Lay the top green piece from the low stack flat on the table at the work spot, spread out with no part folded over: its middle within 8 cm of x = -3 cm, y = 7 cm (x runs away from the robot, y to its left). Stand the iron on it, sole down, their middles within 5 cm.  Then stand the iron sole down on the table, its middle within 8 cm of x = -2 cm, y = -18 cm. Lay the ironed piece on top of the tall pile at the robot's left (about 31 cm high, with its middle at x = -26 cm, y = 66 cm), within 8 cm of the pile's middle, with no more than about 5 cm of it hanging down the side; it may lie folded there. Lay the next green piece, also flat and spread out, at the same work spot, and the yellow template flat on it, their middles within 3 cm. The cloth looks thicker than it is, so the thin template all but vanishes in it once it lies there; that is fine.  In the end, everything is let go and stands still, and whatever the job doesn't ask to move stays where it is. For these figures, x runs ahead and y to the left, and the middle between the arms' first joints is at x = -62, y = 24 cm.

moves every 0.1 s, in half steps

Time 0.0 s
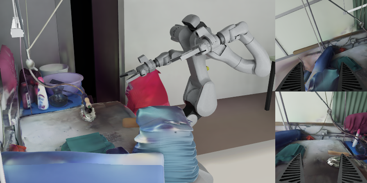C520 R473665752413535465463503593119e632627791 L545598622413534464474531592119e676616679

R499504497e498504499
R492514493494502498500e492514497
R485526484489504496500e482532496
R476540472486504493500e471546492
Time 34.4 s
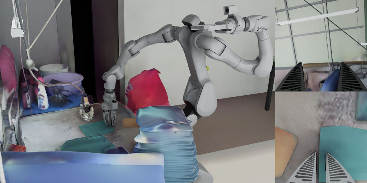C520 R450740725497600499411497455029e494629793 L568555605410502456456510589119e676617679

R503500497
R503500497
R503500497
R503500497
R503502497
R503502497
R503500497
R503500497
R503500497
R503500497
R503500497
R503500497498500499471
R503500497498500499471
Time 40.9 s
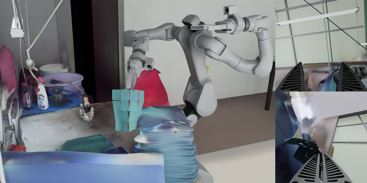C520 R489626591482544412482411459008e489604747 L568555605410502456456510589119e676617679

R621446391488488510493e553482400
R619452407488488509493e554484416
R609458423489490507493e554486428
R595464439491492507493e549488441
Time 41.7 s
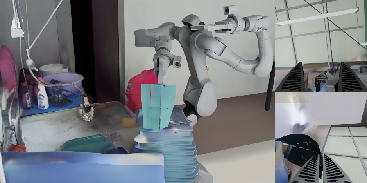C520 R524611565489531406494405469008e506599723 L568555605410502456456510589119e676617679

hold
hold
hold
hold
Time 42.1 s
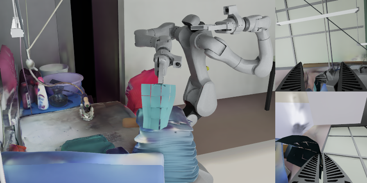C520 R524611565489531406495405469008e506599723 L568555605410502456456510589119e676617679

hold
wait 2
R501506504e497500503
R505524521506500500493e490500509
R511546545511500498493e481502517
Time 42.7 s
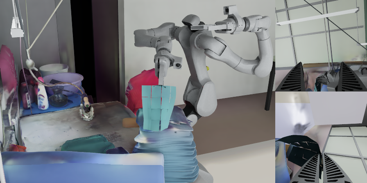C520 R525614568489534407494406467008e504599724 L568555605410502456456510589119e676617679

R517566570516502497493e473504526
R518584592520504497493e469506533
R520596609523504496493e467508537
R519600622525504496493e465508543
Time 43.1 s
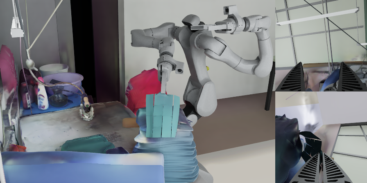C520 R529629584488545412492411456008e499600730 L568555605410502456456510589119e676617679

R518600632525504496493e467508543
R515590629525504496493e470508542
R510576619522504497493e476506538
R508558595516502497493e481506529
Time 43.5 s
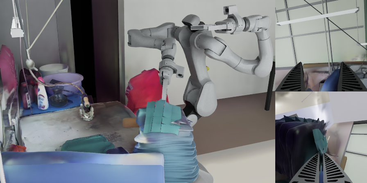C520 R532648611487561422489421440008e494601738 L568555605410502456456510589119e676617679

R506536560510500497493e488504521
R502514524e495502509
R500506506
R501504503
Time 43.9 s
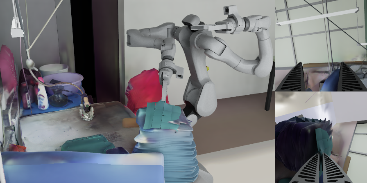C520 R533651616487563423488422438008e492602740 L568555605410502456456510589119e676617679

hold
hold
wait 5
R500500500500500500540
R500500500500500500540
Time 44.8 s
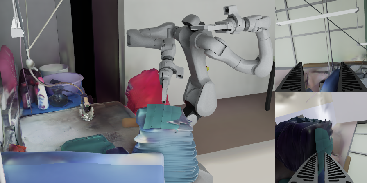C520 R533652617487563424488423438018e492602740 L568555605410502456456510589119e676617679

R500500500500500500540
R500500500500500500528
R500500500500500500519
R500500500500500500508
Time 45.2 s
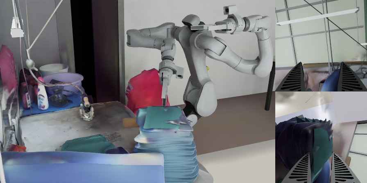C520 R533652617487563424488423438068e492602740 L568555605410502456456510589119e676617679

hold
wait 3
R499470525498508495500
R499440549494514487500
R482442544492518482500
